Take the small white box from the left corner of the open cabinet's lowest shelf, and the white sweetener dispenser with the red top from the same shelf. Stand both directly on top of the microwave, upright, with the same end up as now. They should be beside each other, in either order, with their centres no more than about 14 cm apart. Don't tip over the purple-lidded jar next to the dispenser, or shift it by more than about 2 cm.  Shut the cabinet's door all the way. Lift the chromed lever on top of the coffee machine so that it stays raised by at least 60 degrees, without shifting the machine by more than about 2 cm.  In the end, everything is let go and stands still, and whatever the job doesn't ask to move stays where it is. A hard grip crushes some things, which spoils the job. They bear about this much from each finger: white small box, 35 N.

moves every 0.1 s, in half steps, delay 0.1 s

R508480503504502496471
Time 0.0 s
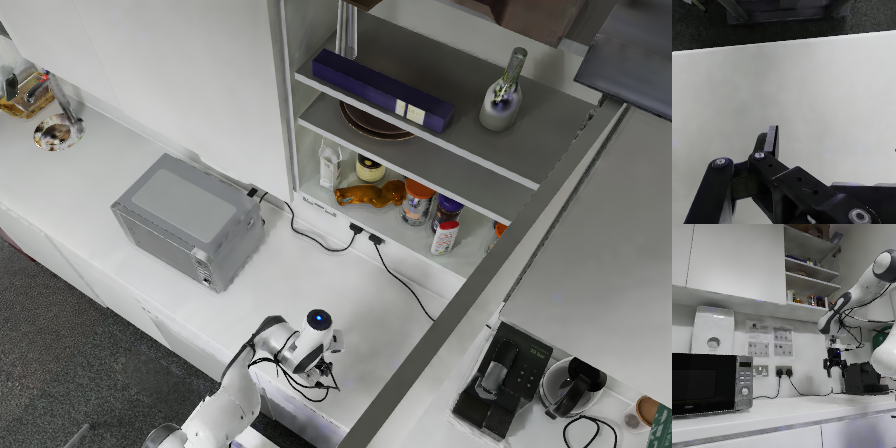C558 R482935389489599495421495561087e417839301

R514458507505504490471
R529418512513508479475
R541384516516512471485
R551358515520516465495
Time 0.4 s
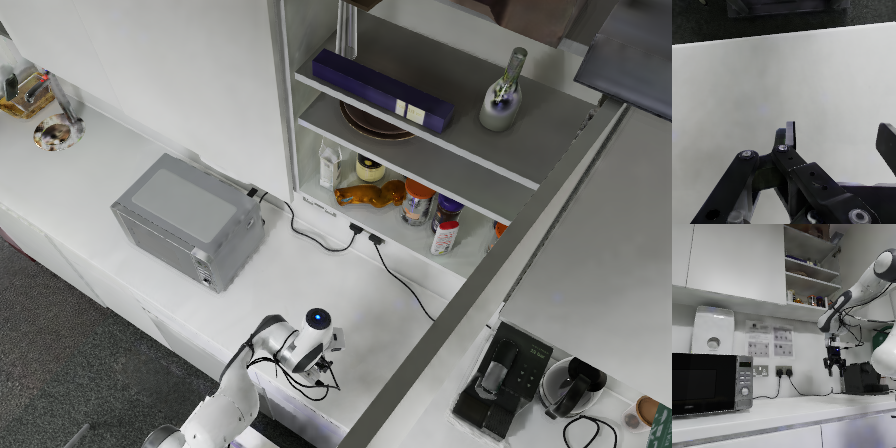C558 R486925392496600501422497563058e414840298

R553346513522516461500
R555342513522518461500
R555344513521518459500
R557346515521518459500
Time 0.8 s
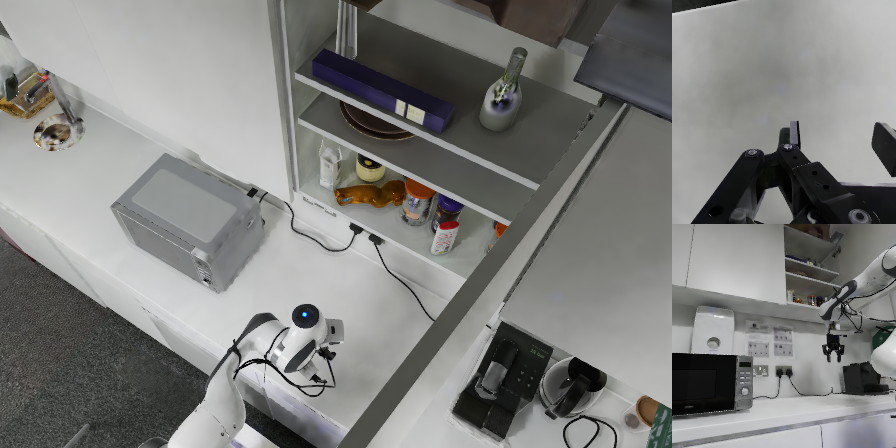C558 R492905394513599511426502568058e409842293

R557348517520518461500
R559348518520520461500
R561348518520520461500
R561348520522520461500
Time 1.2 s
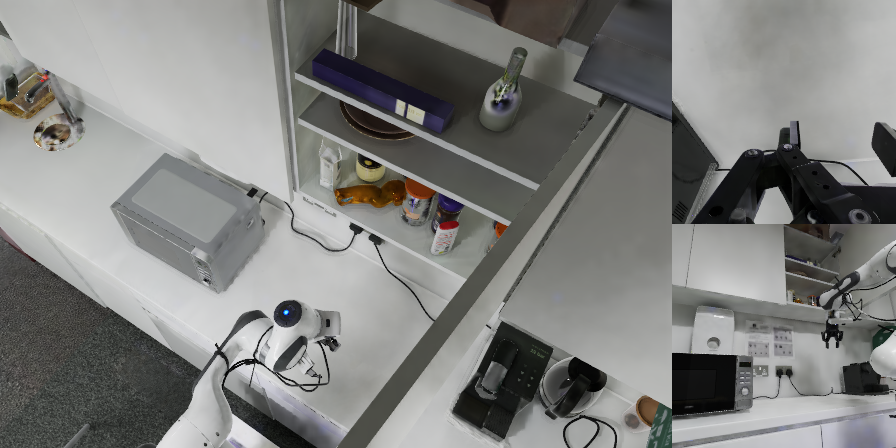C558 R501881397535591521434508575058e405844291

R559348520522518461500
R559346518522518461500
R559346518520518461500
R559344518520520461500
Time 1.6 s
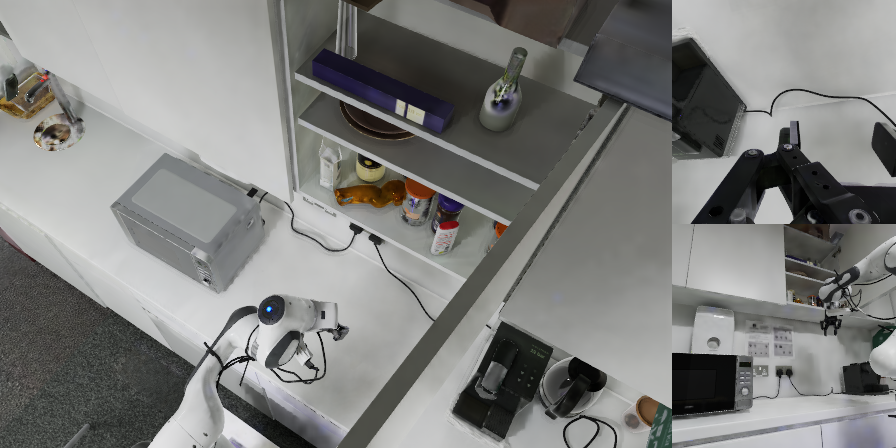C558 R509858400553580528442511581058e402844293

R559344520520520463500
R562344524522520463500
R564346526522518463500
R566346528522518463500
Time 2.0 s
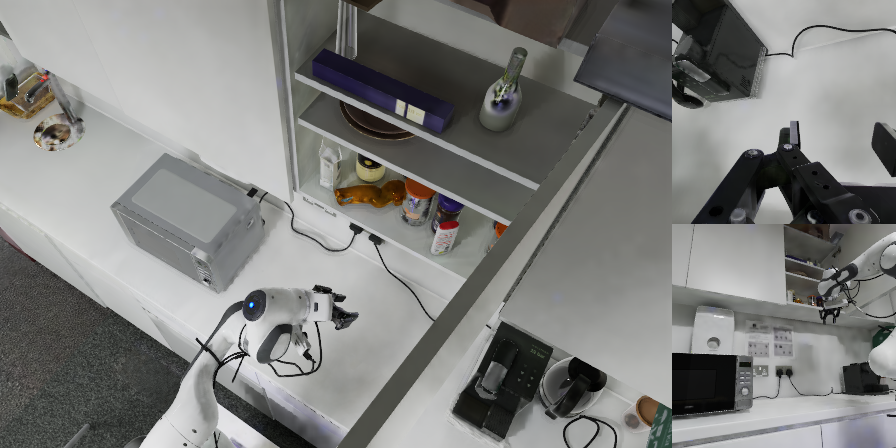C558 R516836402569565531451511586058e402843297

R566344528520518463500
R566342528522518463500
R566340530522518463500
R566340530522518463500
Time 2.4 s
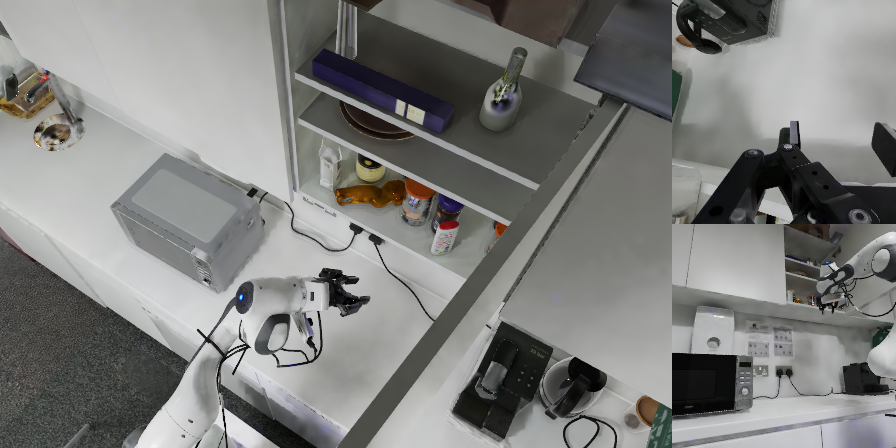C558 R524814405582548531460510591058e405841303

R564340530522518465500
R564338530524518464500
R566336530524518462500
R564340528524516464500
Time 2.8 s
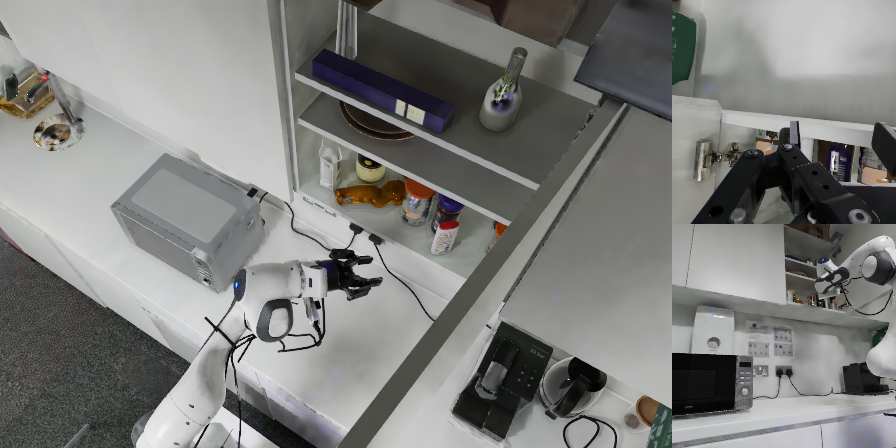C558 R531792407592529528470506595058e410840311

R564346528522514465500
R556368525520512471500
R547388521516510475500
R533422516511506483500
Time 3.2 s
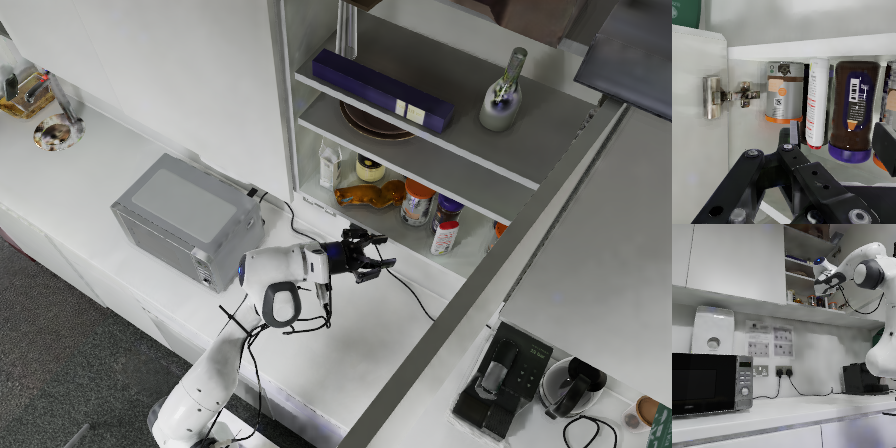C558 R537777410596515524476503597058e417839317

R521448511507502490500
R512466507506502494500
R506474504504502496500
R504480502
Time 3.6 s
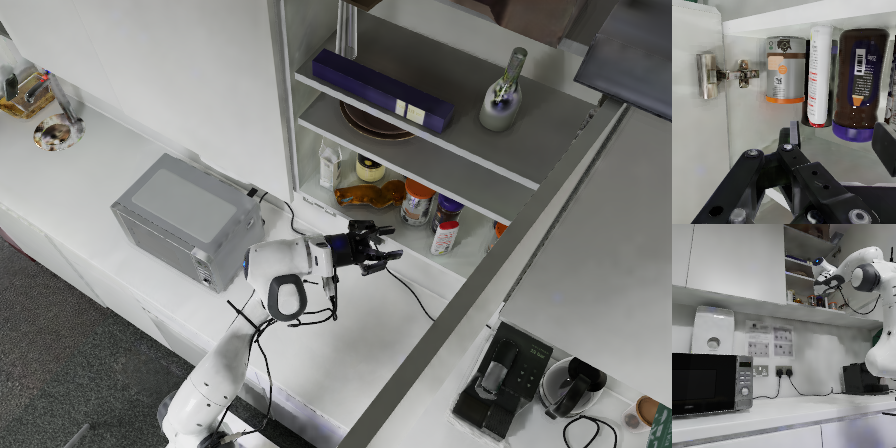C558 R539773411597511524476501597058e421838320

R504482500
R506488500
R504494500
hold
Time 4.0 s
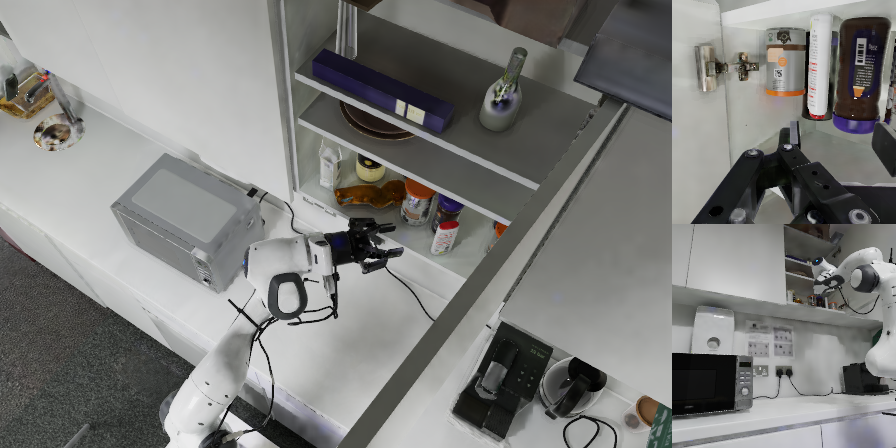C558 R540771411597510523477500597058e422838321

hold
hold
hold
hold
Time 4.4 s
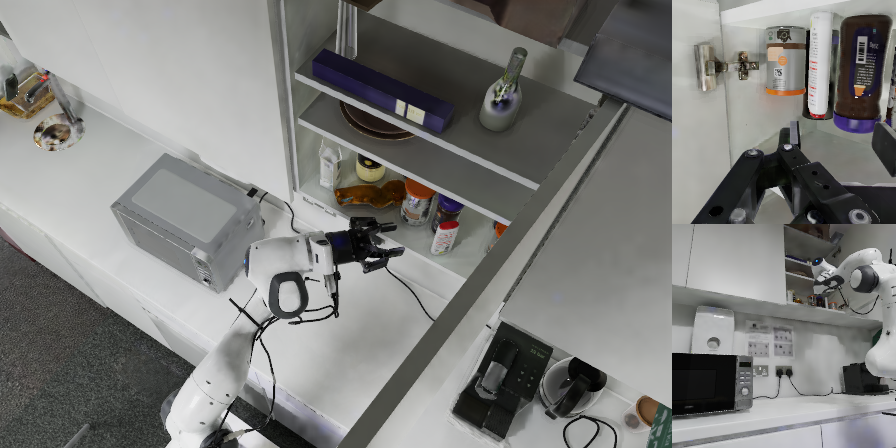C558 R540771411597510523477500597058e423838321

hold
hold
R518506503500500500486
R539512508500498502486
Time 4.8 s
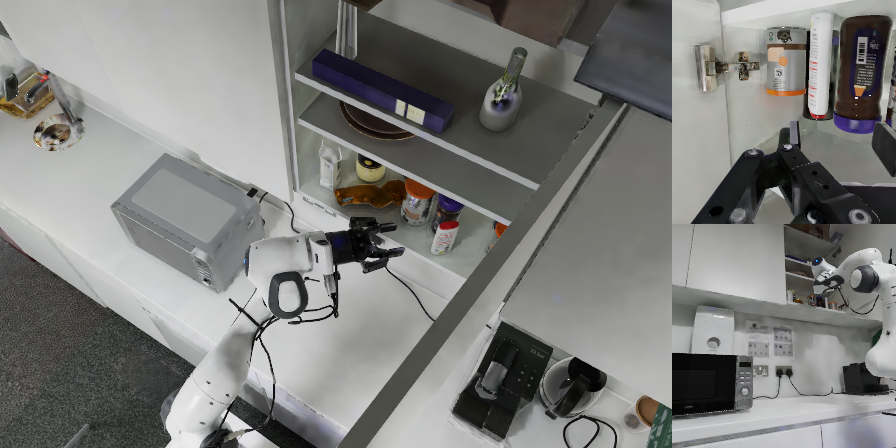C558 R540771411597510523477500597055e424839322

R563518514498498504489
R581518519498498506500
R592514522
R590508525
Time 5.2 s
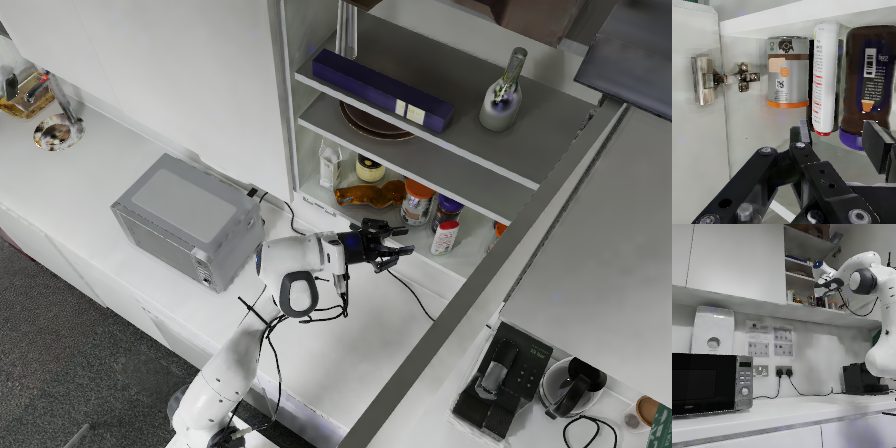C558 R549775413597513522478499598044e429839324

R567500520
R555494519
R545490519496494500500
R539488520496494498500
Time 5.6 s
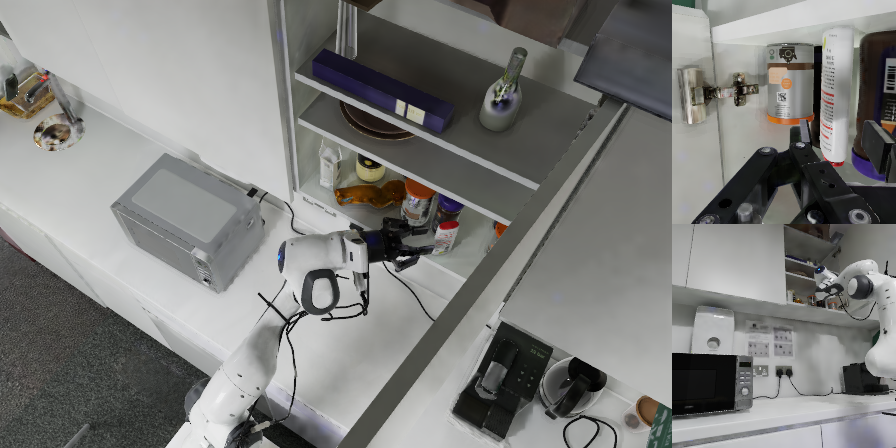C558 R559776414597514522478499598044e437840328

R533492520496494500500
R527494520
R523496521
R519496521
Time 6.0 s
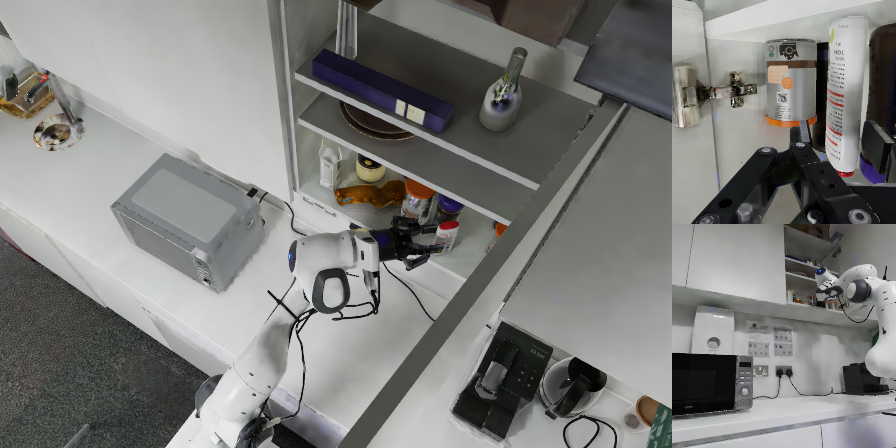C558 R565776415596514522478498597044e443842330

R517496521
R515496521
R515496521
R509496519
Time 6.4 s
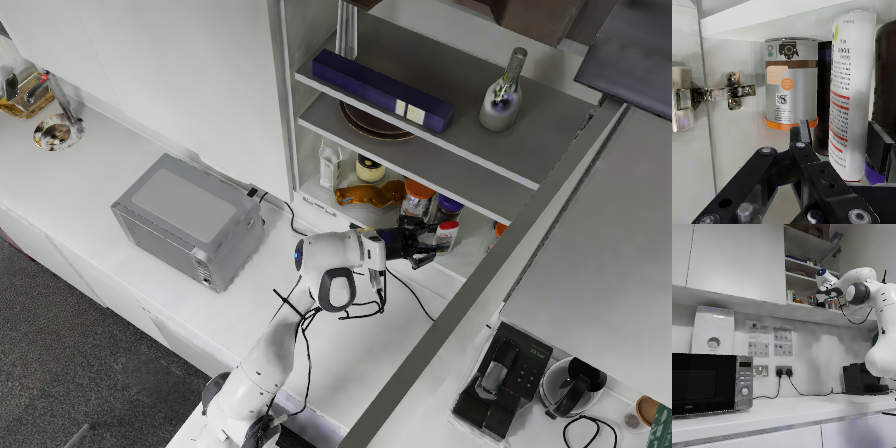C558 R568775415596514522478498597044e446843332

R503496518
R499498518496496498500
R495498516496496498500
R495498512
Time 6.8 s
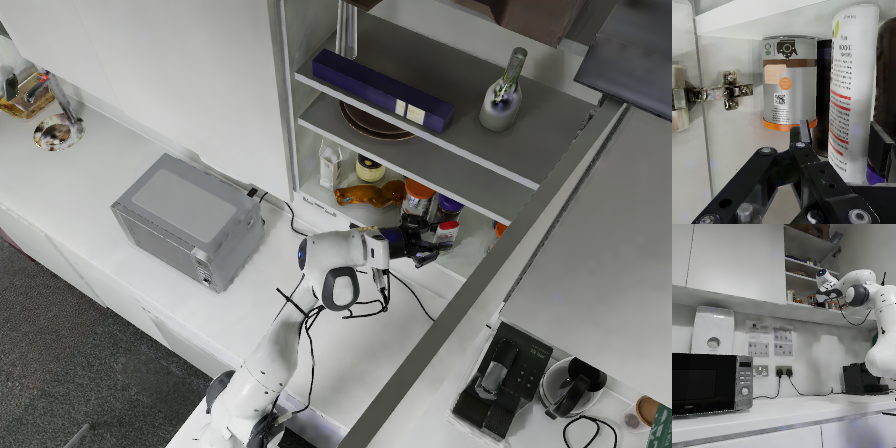C558 R568775417596514523477499597044e448844333

R496500506
hold
hold
hold
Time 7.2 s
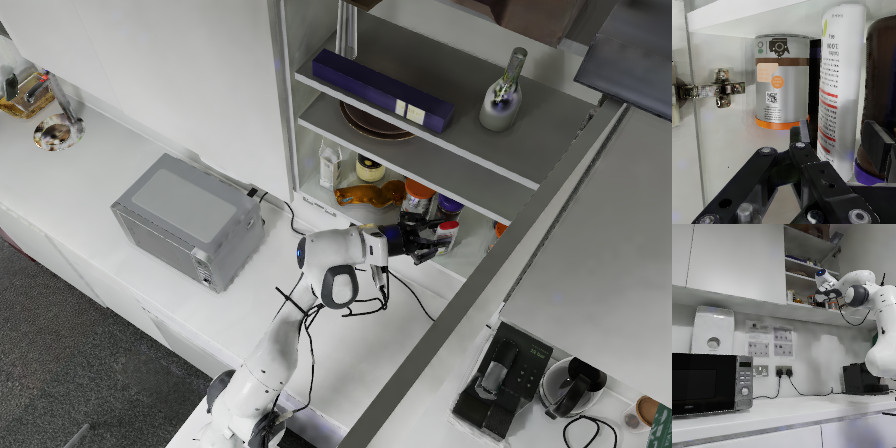C558 R568775418596514524476500597044e448844334

hold
hold
hold
hold
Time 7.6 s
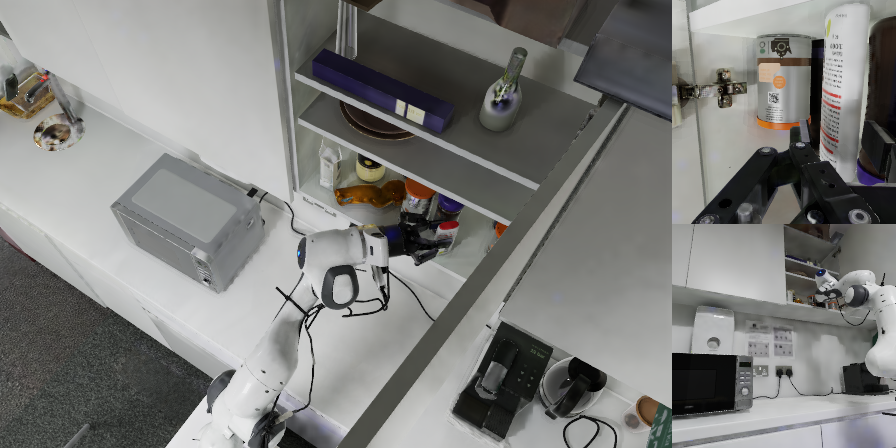C558 R568775418596514524476500597044e448844334

hold
R500500502500500500464
R500500500500500500464
R500500500500500500467
